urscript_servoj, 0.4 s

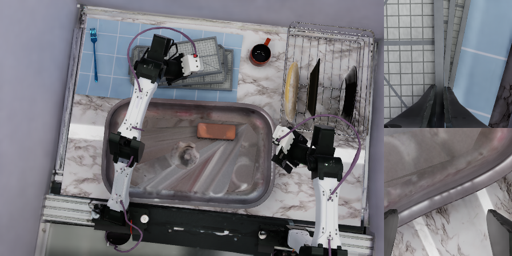R joints 1 82 75 -63 -40 -60, 294 -211 188, 24 65 -72, 93 -37 -2, 69. L joints -11 143 144 -68 41 54, 519 127 131, 18 -68 -71, -96 -28 2, 7. Camera 148 55 1505, 14 2 -99, 13 -99 0
servoj([0.0186, 1.4394, 1.3069, -1.0913, -0.6924, -1.0475]) # right
rq_move(49) # right
servoj([-0.1859, 2.4891, 2.5173, -1.1901, 0.7101, 0.9495]) # left
rq_move(235) # left

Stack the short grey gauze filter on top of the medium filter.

rq_move(46) # right
servoj([-0.1869, 2.4700, 2.3793, -1.0748, 0.7039, 0.9500]) # left
rq_move(255) # left
